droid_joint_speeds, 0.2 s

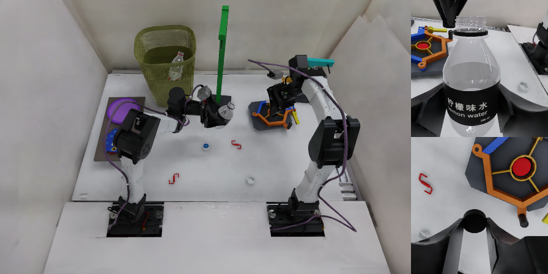R joints 1 106 98 -64 -20 -22, 387 -248 158, 28 34 -90, 48 -86 -18, 31. L joints -25 116 63 62 71 -19, 345 -36 178, -11 -99 5, -97 12 20, 55. Camera -190 44 943, 50 -1 -87, -1 -100 0

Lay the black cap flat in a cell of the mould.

[-0.08, 0.22, 0.05, 0.15, 0.19, -0.02, 0.80, 0.08, -0.22, 0.01, -0.41, -0.08, 0.20, 0.84]
